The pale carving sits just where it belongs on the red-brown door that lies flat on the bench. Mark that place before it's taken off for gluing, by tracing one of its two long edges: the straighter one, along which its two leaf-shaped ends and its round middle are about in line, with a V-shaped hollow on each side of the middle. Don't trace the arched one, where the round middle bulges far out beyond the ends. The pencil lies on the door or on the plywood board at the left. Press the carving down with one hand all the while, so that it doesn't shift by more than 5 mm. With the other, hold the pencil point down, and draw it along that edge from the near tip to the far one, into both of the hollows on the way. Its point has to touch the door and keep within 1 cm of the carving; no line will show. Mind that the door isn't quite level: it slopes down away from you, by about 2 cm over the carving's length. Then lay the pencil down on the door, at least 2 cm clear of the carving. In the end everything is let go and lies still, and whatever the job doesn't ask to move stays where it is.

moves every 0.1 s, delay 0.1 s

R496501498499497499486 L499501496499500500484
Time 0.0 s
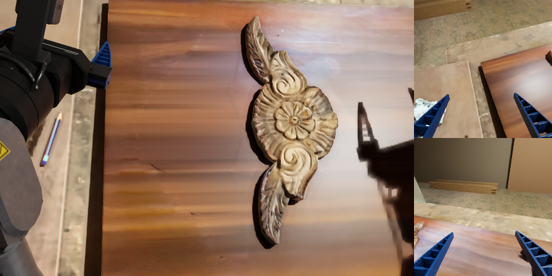C574 R625631328472526592595498530101e622627204 L465637321517560578597502477101e468625214

R492501496498493498486 L497503493497500501484
R482503491496488496477e529490495 L492507484495500501475e479491484
R475505487495484495484e533488495 L489509477494499501483e473487476
R471507485494483495477 L488513472493500502475
R472507485494483495484 L490513473493500502483
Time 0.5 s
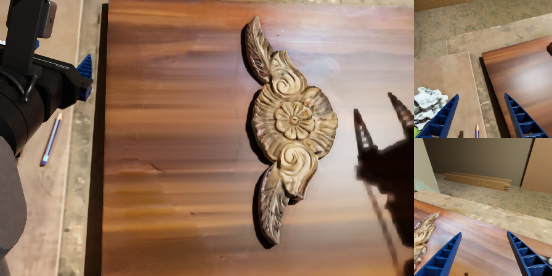C574 R616633323455534582587495550067e631623204 L462640313516567573597501477064e461622208

R471505486495483495477 L489513473493500502475e481486477
R472505486495483495484 L489512473493500501483e477482475
R472505486495483495484 L489515473492500502482
R472505486495483494491 L490516474493499502490
R471504486495483495495 L490516475493499502495e485482479
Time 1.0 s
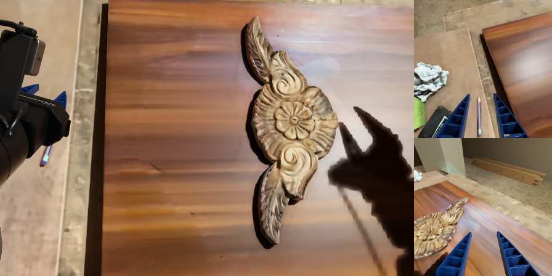C574 R602636316436546562567494574038e640619210 L457647300514576564597501477032e454616197

R471504486495483495500 L490518475493500501500e481478478
R473504486495483495500 L491521477492501502500
R475503488495485495500e522484519 L493521481493500501500
R482502492497490497500e521483513 L495514487496500501500e490486491
R486503493498491497500 L496513491496500501500e487484493
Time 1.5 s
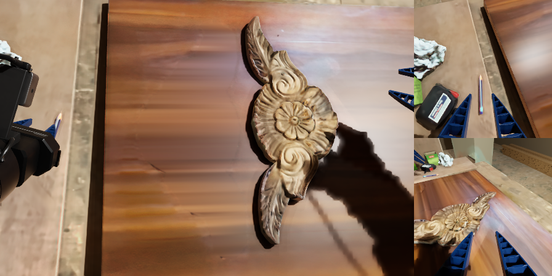C574 R589637309427555540546496589037e647615218 L453655291512582556598500478031e450610191

R488504493497492497500 L498514493496500501500
R488502494498493498500 L499513495497500500500
R490501495498494499500e512488509 L499511496497500500500
R492501496498495499500e514485508 L499509497e492491499
R496503497499496498500 L499506498e491490499
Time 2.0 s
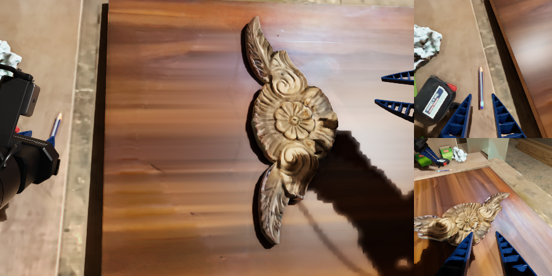C574 R584638306425559530536498593037e651610223 L452660289512584552598500478031e447607189

R497502498 L499505497
R496501498499497499500 L501505498498500500500
R495501497498496498500e508490509 L501505499498500501500
R495500497498495498500e509488510 L500506500498500501500
R496501497499496498500 L501505500e494495504
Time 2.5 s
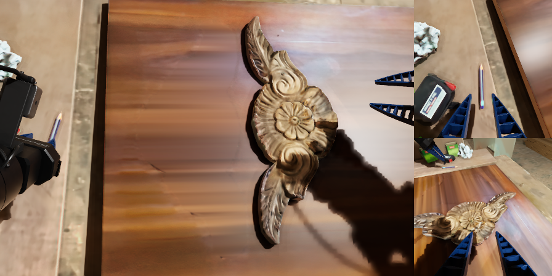C574 R582639305424561524530499595037e654607226 L452663288511586550597500478031e445605189

R498501498 L500503500e494494503
hold
hold
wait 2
L500510500
L499518500
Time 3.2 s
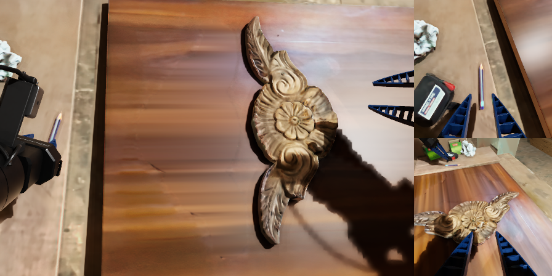C574 R581639304425562523528499596037e655606228 L452665288511586550597500478031e444604190

L500516500
L500512501
L500511502
L500511501499499500500
L501508501
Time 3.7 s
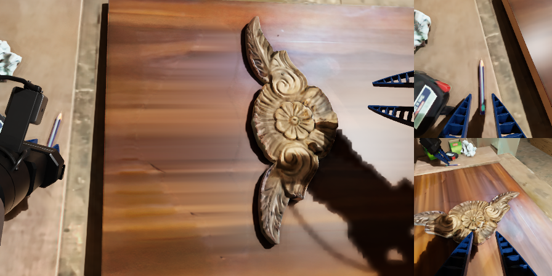C574 R581639304425562523528499596037e655606228 L452672288511587549598500478031e446606190

L501506501
L500505501
L500504501
L500505501
L501503501
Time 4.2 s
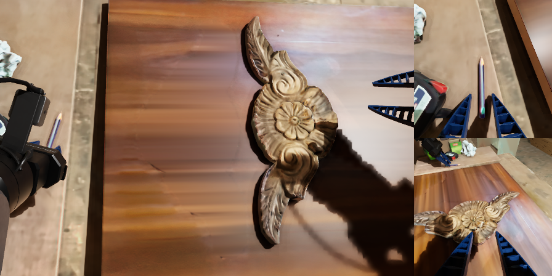C574 R581639304425562522528499596037e655606228 L452675288511587549598500479031e447607191

L501503501
L500503502
L500503501
L500502500
L500502499
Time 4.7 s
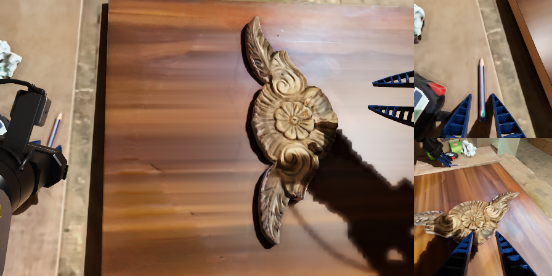C574 R581639304425562522528499596037e655606228 L452675288511586549598500479031e447608191

L500502499
L500502499
L500502499
L500502499
L500502499
L500502499
L500502499
L500502499
L500502499
L500502499
L500501499
L500501500
L500501500500500500469
L500501500500500500469
L498501499500500500482
L498500499499500500494
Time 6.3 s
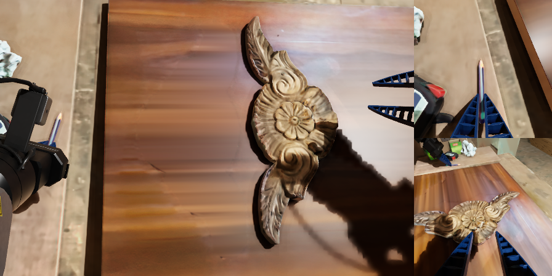C574 R581639304425562522528499596037e655606228 L452675289511586550598500478007e447608191

L498500499499500500494
L498500499500500500494
R494499501502497500500 L499493499
R489498502504494500500 L499484499
R477495505506490501500e498497518 L502475502499505499494
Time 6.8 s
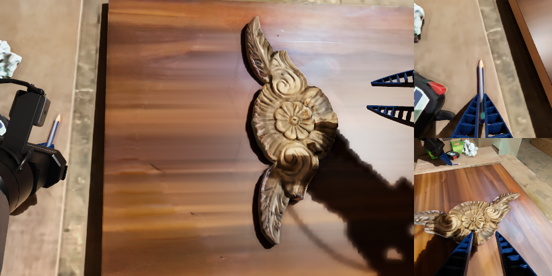C574 R579639304424561521524496597037e654606230 L452673288511587548598499478007e446606191

R467493506508488501500e494497525 L503470504499509497494
R474494505506491500500 L502476506500508498494
R475494505506491500500 L507475507500507498494
R471494506507490500500 L515469507499509497494
R472494505506491500500 L514469509500509498494
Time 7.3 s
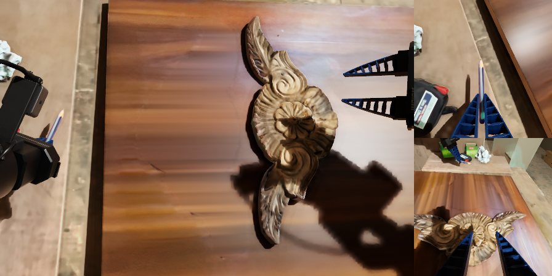C574 R565636306420559514505484599037e650606239 L455662288522588542593493465007e440600196

R471494505506490500500 L518472510500509498494
R469494506507489500500 L525473511499510497494e484478522
R472494505507491501500e489496521 L524476511500509497494e483476520
R472494505507490500500e489494521 L525481510500509497494
R470496505507489499500 L530482510499510496494
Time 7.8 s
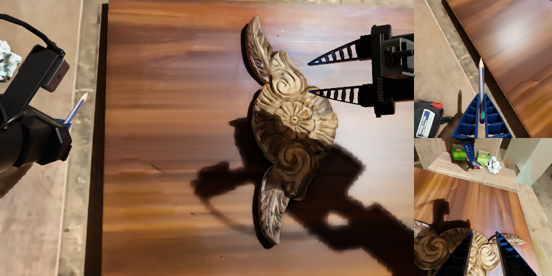C574 R552634308419558507488472595037e643606250 L466651292533587536587488451007e433592205

R471494505506490500500 L527482511499509497494e492484526
R471495504506490501500 L528484512499509497494e492481527
R469496505507489500500 L531485511499510497494
R472496504506491500500 L529486511499509497494
R471496504506491500500 L530487511499509497494
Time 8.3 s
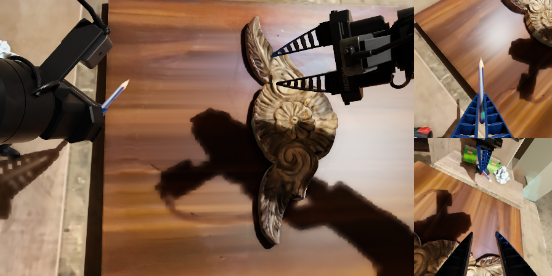C574 R538631310418558499471461588037e633604260 L479644297542586527577481439007e431587218

R469498504507489500500e479490521 L534488512499510497494e502491531
R471497503506490500500e482489519 L531489510500509497494e501487528
R476499503505492500500 L524490509500508498494
R478500501505493500500 L522492508499507497494
R480501500504494500500 L522492508500506497494
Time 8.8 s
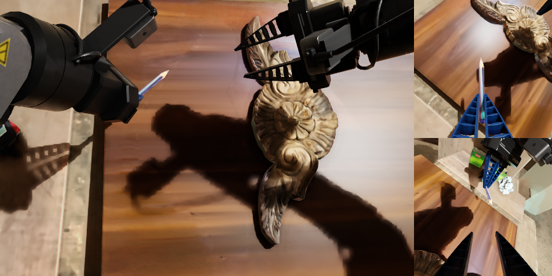C574 R525631312419559492458452577037e624601267 L492641301549585518567476430007e433585230

R484501501503495500500 L518494506500505498494e502490515
R488501501502496500500 L514495505500504498494e500486513
R490501500501497500500 L509495505
R493500499 L507496503500502499494
R494501499501498501500e500495504 L507496502
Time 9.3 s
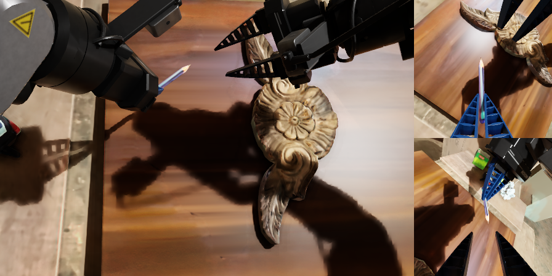C574 R520631312420559489453449572037e619599270 L498639303552584515563474426007e434583237

R494502499502497501500e500494504 L508496502500503499494e500492507
R496504501502498499500 L509496502500503499494e500490508
R496502501502498499500 L507496503501503499494
R494501500502497500500 L507496503500503498494
R495501499 L506496502
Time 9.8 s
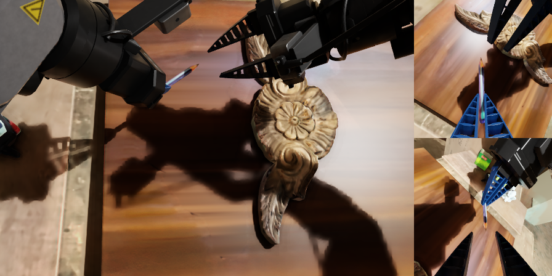C574 R518632312421560488449447568037e618598271 L501639304554583511559472424007e435581239

R497501499 L504497502
L503497501e499493501
L503497500e498493501
R498500499 L502497501
R498500499 L502497501
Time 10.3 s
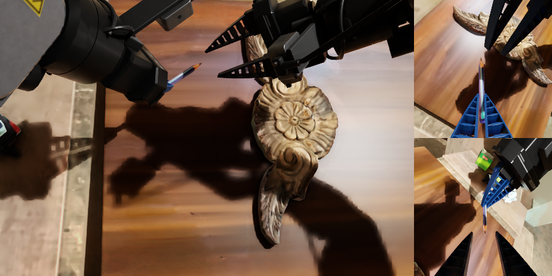C574 R517633312421559487449447568037e617598272 L501639304555583511558472424007e435580240

L501498501
hold
hold
hold
hold
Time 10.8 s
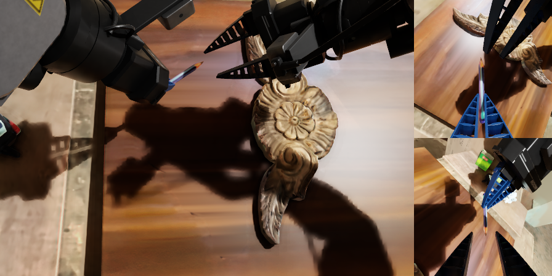C574 R517633312421559487449447568037e615598272 L502638305555583511558472424007e435580240

hold
R490506499
R481513497
R476517495501499499500
R477517496
R486510498500499500463 Le498494500
R495504499500500500463 Le498494500
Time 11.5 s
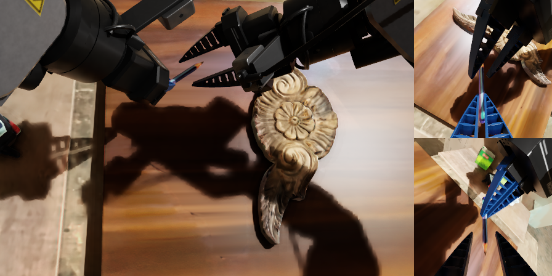C574 R507639310421560487448446567023e610599272 L502638305555583511558472424007e435580240

R500500501500500500477
R501500500500500500494
R501500500500500500494
R501500500500500499494
L500500500500500500524
